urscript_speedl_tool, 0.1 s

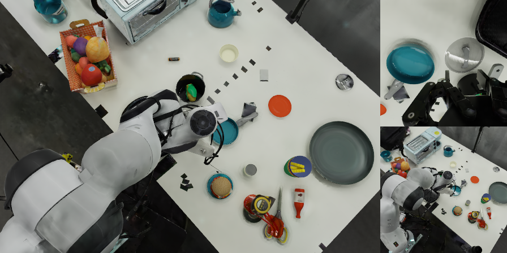R 25 1087 276, -3 97 25, -95 -11 30, 56. Camera 1179, 0 97 23, 100 0 0

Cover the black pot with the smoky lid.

speedl(in_tool([0.020, -0.006, 0.095, 0.01, 0.02, 0.00]), a=5)
rq_move(81)
